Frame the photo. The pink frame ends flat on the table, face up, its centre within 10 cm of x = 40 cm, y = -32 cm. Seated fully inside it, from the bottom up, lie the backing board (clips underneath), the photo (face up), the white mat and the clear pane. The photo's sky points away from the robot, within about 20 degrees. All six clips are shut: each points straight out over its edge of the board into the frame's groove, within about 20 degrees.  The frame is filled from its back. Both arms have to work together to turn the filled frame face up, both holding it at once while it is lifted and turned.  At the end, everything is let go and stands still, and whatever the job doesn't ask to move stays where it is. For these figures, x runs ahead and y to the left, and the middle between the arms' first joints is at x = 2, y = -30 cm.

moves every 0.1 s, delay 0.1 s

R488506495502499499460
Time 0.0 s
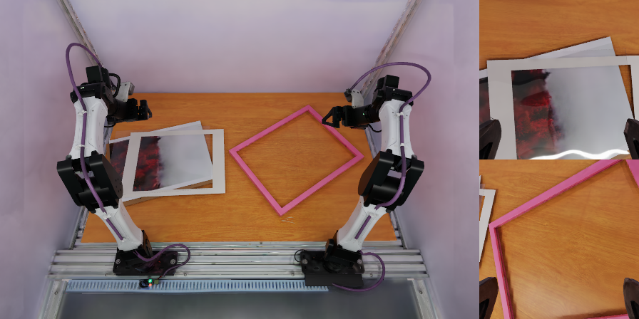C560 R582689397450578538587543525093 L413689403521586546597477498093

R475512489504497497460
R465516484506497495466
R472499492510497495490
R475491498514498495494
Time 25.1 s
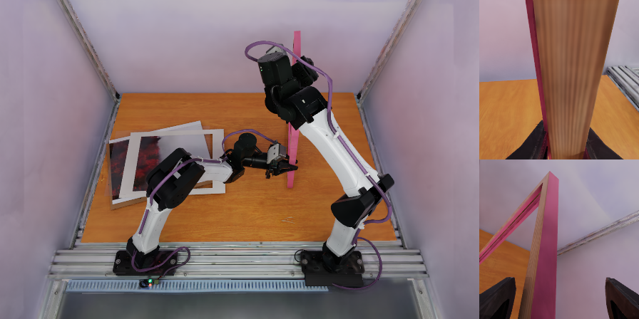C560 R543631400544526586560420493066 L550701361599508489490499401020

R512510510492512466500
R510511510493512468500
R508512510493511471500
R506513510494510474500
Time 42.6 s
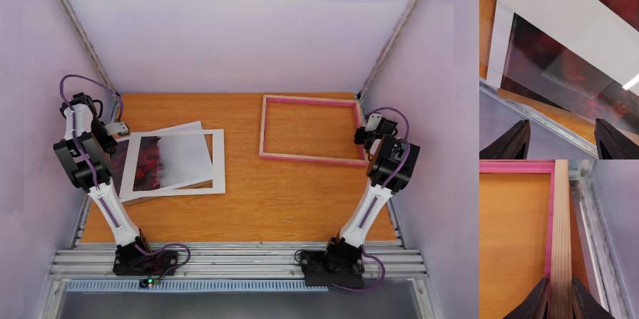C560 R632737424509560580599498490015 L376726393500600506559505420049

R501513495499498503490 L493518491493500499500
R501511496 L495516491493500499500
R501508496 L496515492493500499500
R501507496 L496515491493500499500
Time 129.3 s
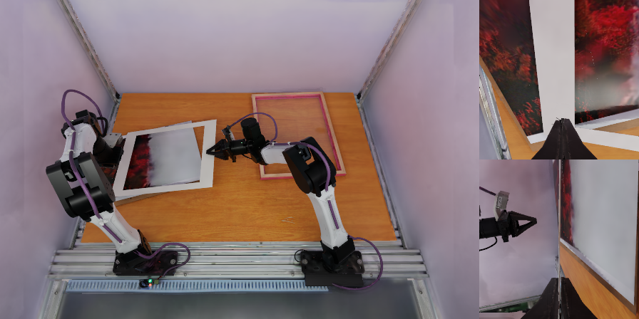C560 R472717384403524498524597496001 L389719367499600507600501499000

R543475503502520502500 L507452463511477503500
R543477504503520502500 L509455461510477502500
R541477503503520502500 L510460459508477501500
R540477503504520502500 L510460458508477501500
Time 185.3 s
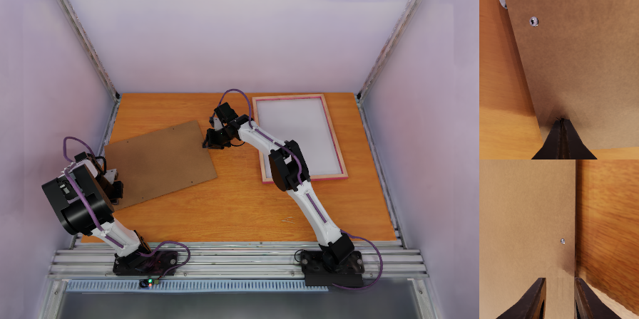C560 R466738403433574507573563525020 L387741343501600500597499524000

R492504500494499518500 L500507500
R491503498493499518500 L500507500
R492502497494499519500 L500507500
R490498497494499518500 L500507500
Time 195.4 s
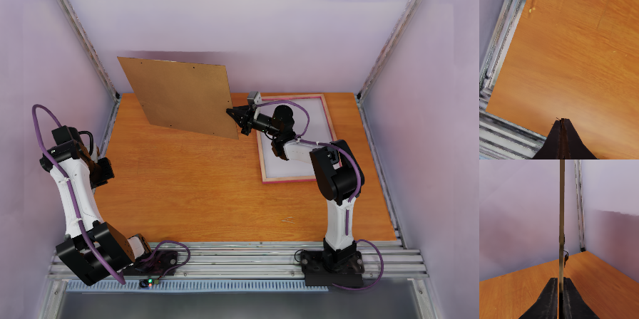C560 R491677402408489537535514592003 L395695343489597523590500543000

R500502502
R500501502
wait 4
R507499499507504498498
R515498498514507495498
R522499495520510491498
R529499492524512489498
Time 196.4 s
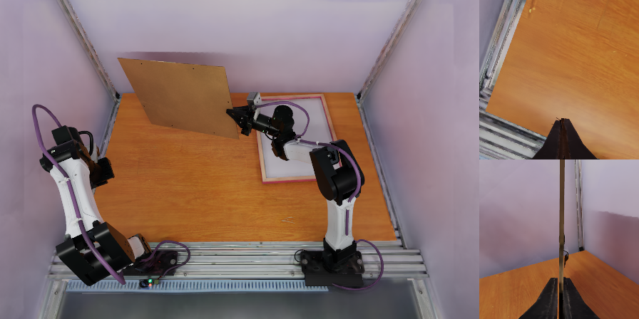C560 R491679402408491538537510593003 L395695343489597523590500543000

R535493491528514488498
R538485491531516488498
R539483490531517487498
R538485488531516487498
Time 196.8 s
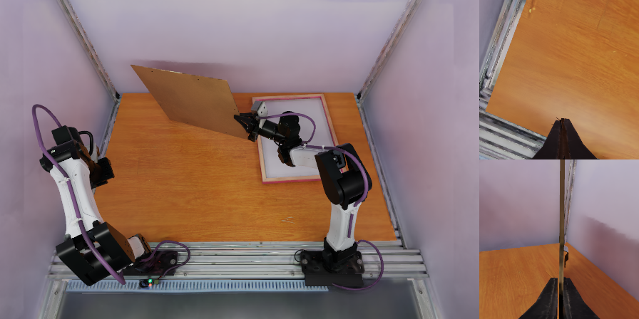C560 R498682399411495545545488588003 L395695343489597523590500543000

R537488486530516485498
R538490486529516484498
R538492485528516483498
R538492485527516482498
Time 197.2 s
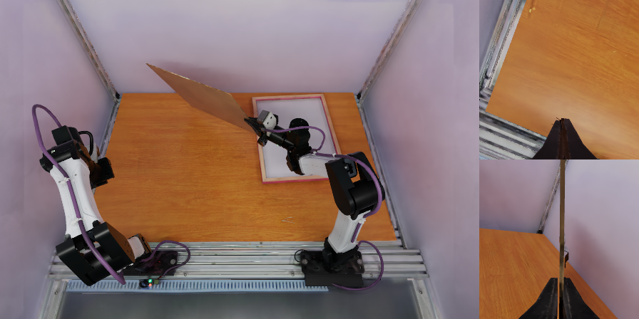C560 R507682396416496554552463577003 L395695343489597523590500543000

R538494485526517480498
R538498484524517479498
R538502484522517478498
R538505484520517477498
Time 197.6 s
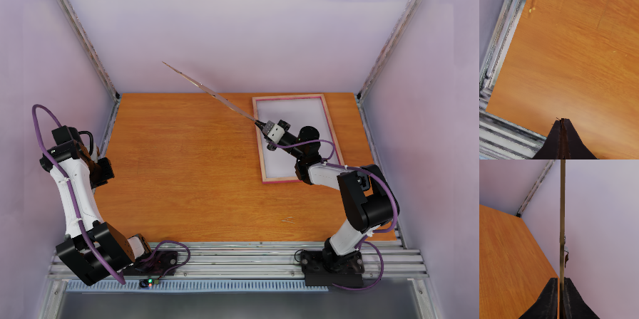C560 R516681391423497564552439560003 L395695343489597523590500543000

R538509484518517476498
R537511484516517474498
R537515484515516473498
R537519484513516473498
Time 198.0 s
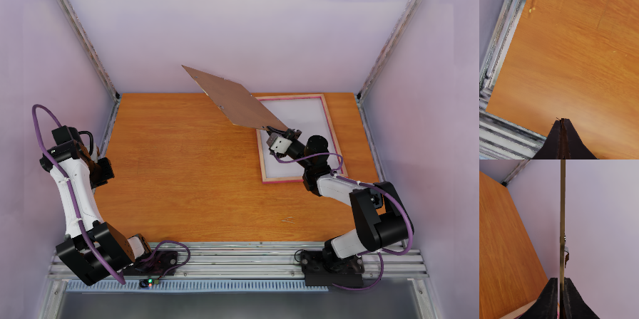C560 R525683386432502574544421543003 L395695343489597523590500543000

R537526483511516472498
R537532482508516471498
R534535483506515472498
R531534485505513475498
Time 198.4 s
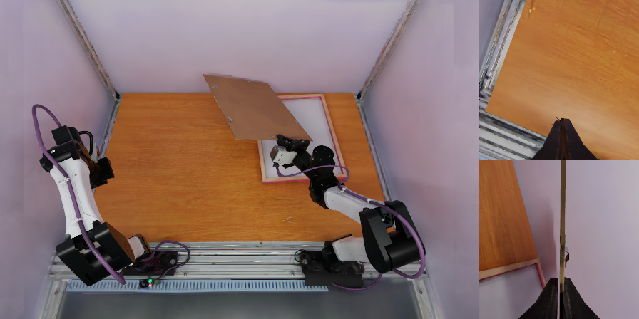C560 R534689381444511582528409531003 L395695343489597523590500543000

R526530487504511478498
R518520490504507484498
R515516491503506487498
R511511491504504490498
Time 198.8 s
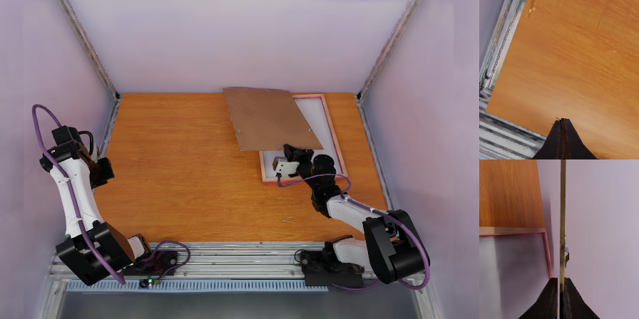C560 R540698378455520587513405529003 L395695343489597523590500543000

R510512491504503491498
R510512491503503492498
R508510491503502493498
R506506493504502494498
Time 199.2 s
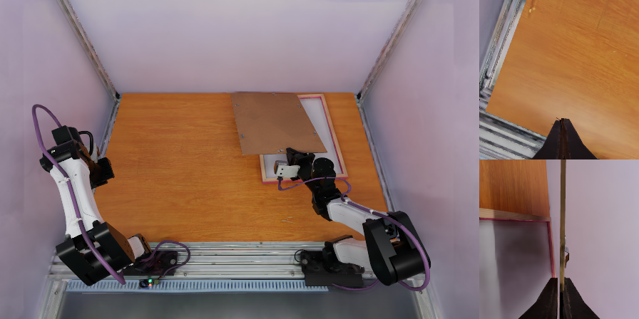C560 R543702377460524589507405529003 L395695343489597523590500543000

R505505493504501495498
R505505492504501495498
R505506492504501495498
R504503493504501496498
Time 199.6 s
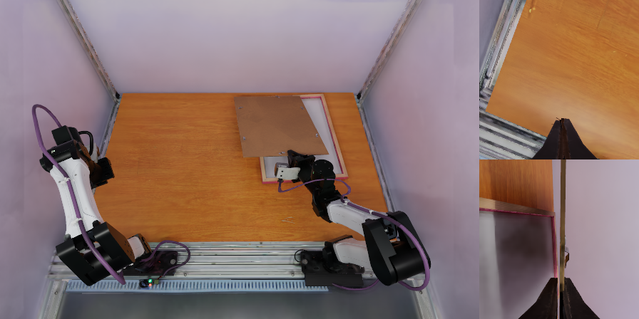C560 R544704376462526589504405529003 L395695343489597523590500543000

R503500494505500497498
R502497495505500498498
R501496495505500499498
R501496495505500499498
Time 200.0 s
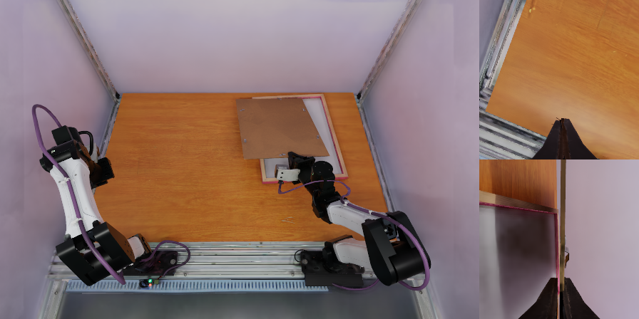C560 R545706375464527589502405530003 L395695343489597523590500543000

R501496495505499499498
R501496496505499499498
R500493499504500500498
R499492500504500500498
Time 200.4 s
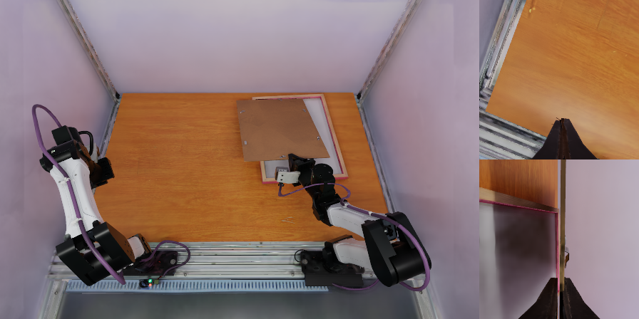C560 R545707374464526589501404528003 L395695343489597523590500543000

R500494501
R500498501
hold
R500504500
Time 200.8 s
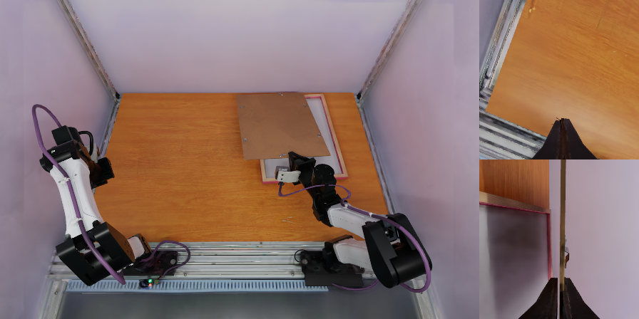C560 R545704374464522590501403524003 L395695343489597523590500543000

R500505500
R501505500
R500505500
R500505500
R500505500
R500504500
R500503500
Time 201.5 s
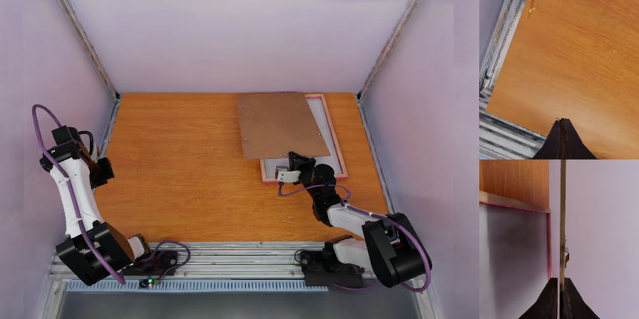C560 R545704374464522591501403524003 L395695343489597523590500543000

R500502499
R500502499
R515503499498500501498
R530504499497500501498
R542504498496500502498
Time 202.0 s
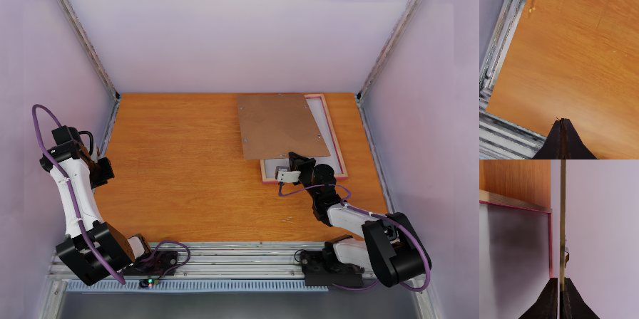C560 R547705375464523590501403526003 L395695343489597523590500543000

R545502496497500502498
R534505494498496502498
R522510492498492502498
R507516492498491502498
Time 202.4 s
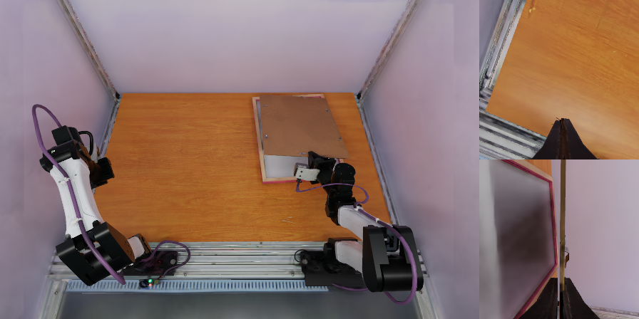C560 R564706376472525593506404528003 L395695343489597523590500543000

R496518494499491502498
R491517495500492502498
R491519495499493502498
R492515494498493503498
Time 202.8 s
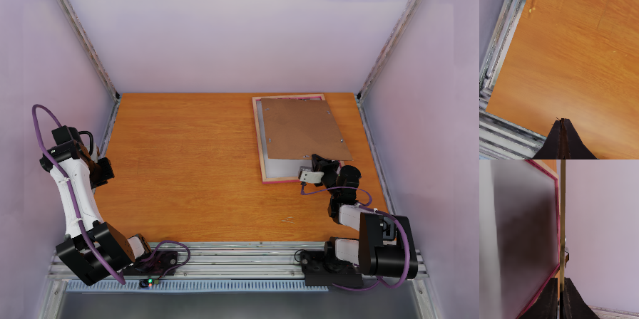C560 R567710375470525592504404527003 L395695343489597523590500543000

R492511493497494503498
R496509493497494504498
R500508494496495504498
R504508495496495504498
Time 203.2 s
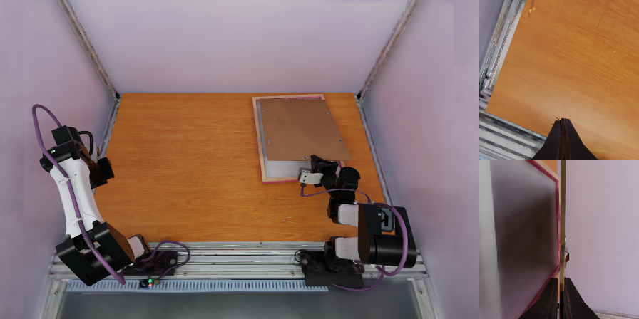C560 R567711376469524592503404526003 L395695343489597523590500543000

R507507495496496503498
R506509496496496502498
R505510497496496501498
R501512497496496500498
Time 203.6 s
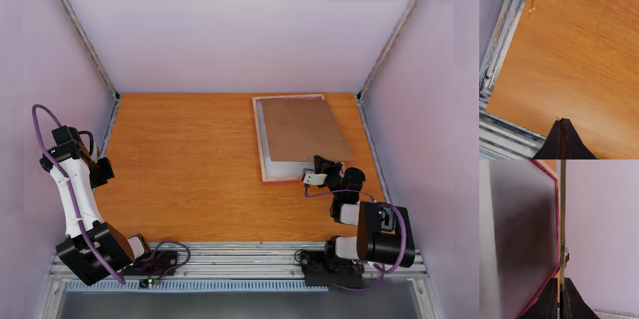C560 R570712375468523592503403526003 L395695343489597523590500543000

R498514497496495499498
R497515497496496498498
R497515496496496498498
R493513497496496499498
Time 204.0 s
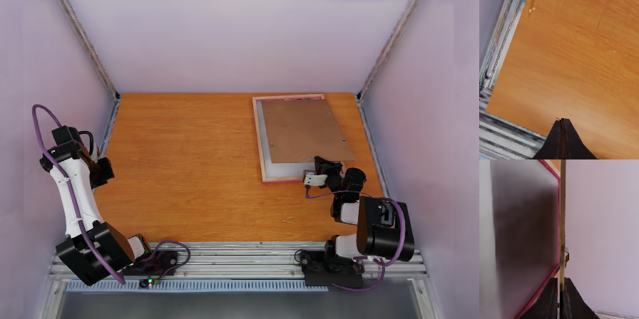C560 R570713375467524591499403525003 L395695343489597523590500543000

R489512497495496501498
R486511498495497502498
R485510499495497502498
R489509502495498503498
